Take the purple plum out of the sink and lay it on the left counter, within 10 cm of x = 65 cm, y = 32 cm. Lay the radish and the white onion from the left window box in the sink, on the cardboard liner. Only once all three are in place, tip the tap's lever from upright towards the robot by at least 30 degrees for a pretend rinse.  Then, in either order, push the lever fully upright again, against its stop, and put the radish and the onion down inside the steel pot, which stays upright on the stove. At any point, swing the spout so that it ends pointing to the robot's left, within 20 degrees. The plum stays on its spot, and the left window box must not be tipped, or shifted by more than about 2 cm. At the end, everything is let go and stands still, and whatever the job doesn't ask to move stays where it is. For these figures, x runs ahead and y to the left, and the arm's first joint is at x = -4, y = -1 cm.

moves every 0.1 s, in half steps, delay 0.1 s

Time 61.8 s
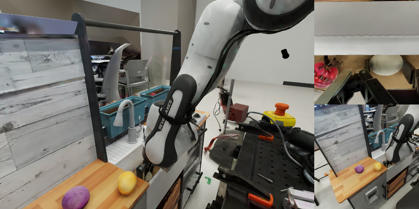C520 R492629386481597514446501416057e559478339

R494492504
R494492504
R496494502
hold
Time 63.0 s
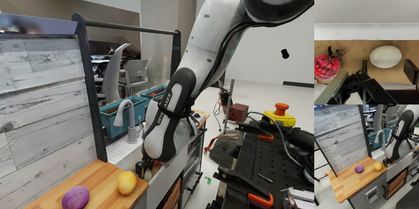C520 R491622388481597514448502414061e559472340

R508400559518464507494
R509406569523456510492
R509414573525452510500
R503418568525450512493
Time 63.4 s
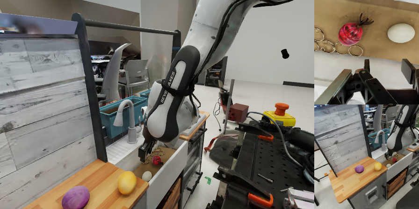C520 R491608400476595519465510407051e562462344

R497418566525448512500
R493418566525448514493
R491416566525448514500
R491414568525448516493
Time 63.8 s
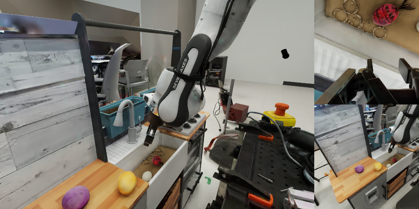C520 R492598410469592523486520403045e569457352

R491414568525448516500
R489414567525450516493
R489414565525450516500
R486426555521458516494
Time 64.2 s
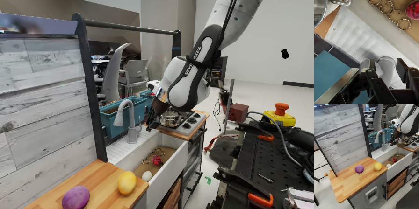C520 R493585423458587524512532406035e581453362

R483436547519464513500
R482458527513476511500
R479476511507486509500
R478488500506492506500
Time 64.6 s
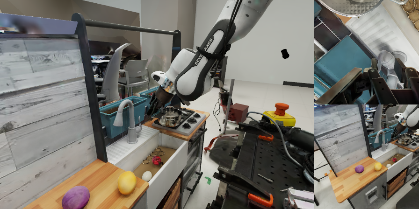C520 R493579429452584524523538410033e589452367

R478494496504494506500
R480496499504496504500
R482496499502496504500
R486498503
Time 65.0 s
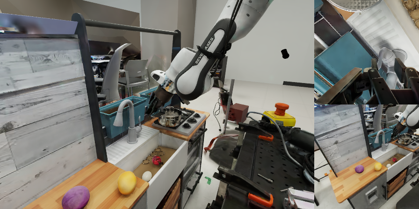C520 R492578429451584523525539412033e590452368

R488500505
R493502508
R498504506
R498504504
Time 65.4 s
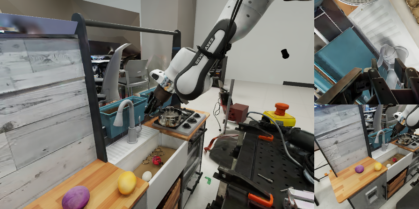C520 R491577429450583523526540412033e590452368

hold
hold
hold
hold
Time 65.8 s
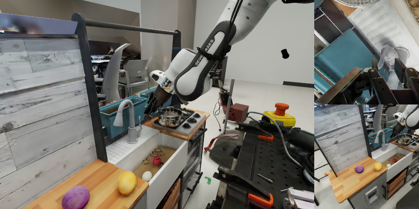C520 R490578429449583523525540412033e590454369

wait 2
R490506501
R480514505
R467522508
R463528507
R466528506
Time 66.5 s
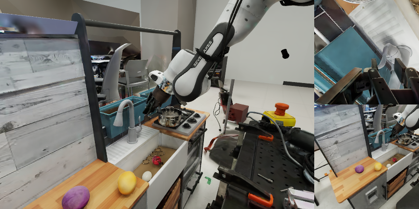C520 R488579430448582523524540412033e589456369

R468526506
R472524504
R476520504
R482516503
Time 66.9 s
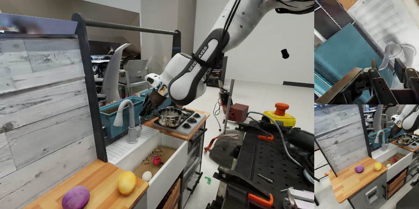C520 R484582430448582524524541412033e587461368

R482516503
R482516503
R480516501
R482516501
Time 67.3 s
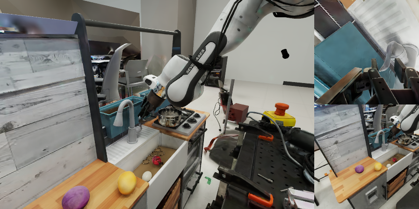C520 R482583431448582524524541412033e586463368

R486512499
R490510499
R492508499
R494506500
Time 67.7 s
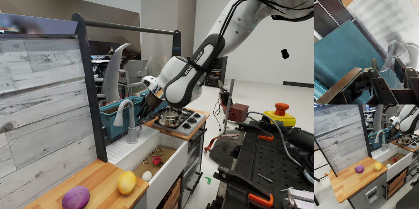C520 R481584431448582524524541412033e586465368

R494506498
R494504498
R496504498
hold
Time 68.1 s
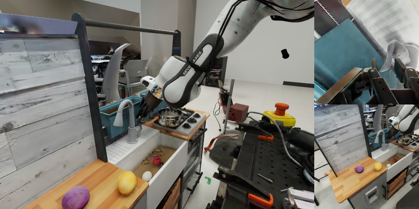C520 R480584430449583523525540412033e585465367

R504502502
R506502504
R506500504
R504500502
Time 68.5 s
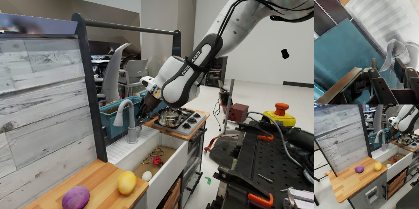C520 R480585431449583523524540411033e585465367

hold
hold
hold
R505502490502500500492
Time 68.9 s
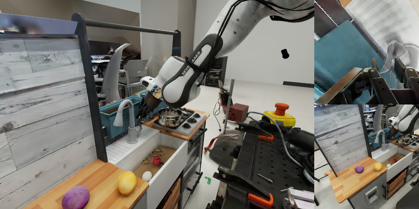C520 R480585431449583523525540412033e584465367

R509504483502500500492
R518504477502500502494
R524502474
R524500476
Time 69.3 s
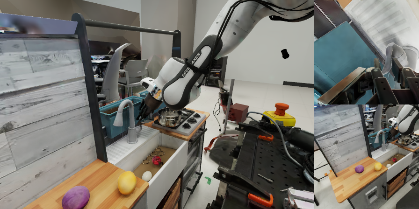C520 R481586430450583524526541412025e584465366

R528498474
R526496476
R526494476
R522492477
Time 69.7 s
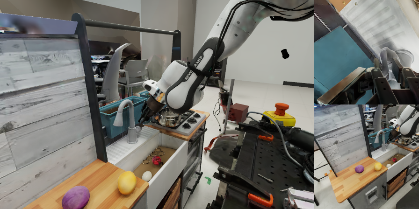C520 R483588429449583524526541413025e584465366

R522492477
R522494477
R524494478
R522494477
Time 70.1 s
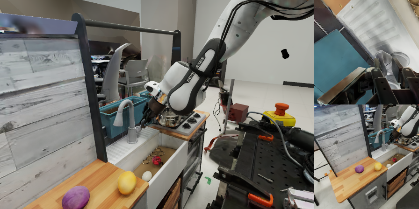C520 R485589427449583524526541413025e584465367

R517490481
R513488483
R511488483
R511488483
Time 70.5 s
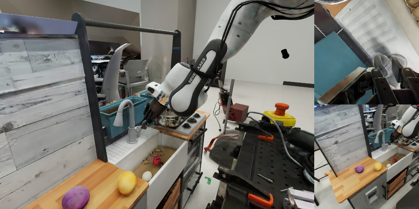C520 R486590427449583524526542413025e584464367

R511488483
R509488485
R507492486
R505496490
